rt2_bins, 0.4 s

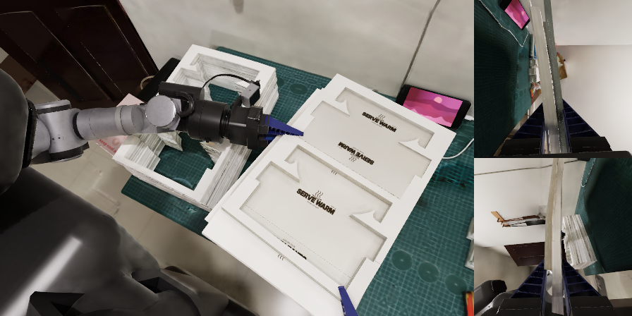R 156 -392 239, 81 59 0, -4 6 -100, 25. L 397 -213 226, 30 -95 -9, 5 -8 100, 27. Camera 105 -329 798, 31 33 -89, 47 -87 -16

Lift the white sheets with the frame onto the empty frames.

0 128 128 128 128 128 128 255 128 128 128 128 128 128 255
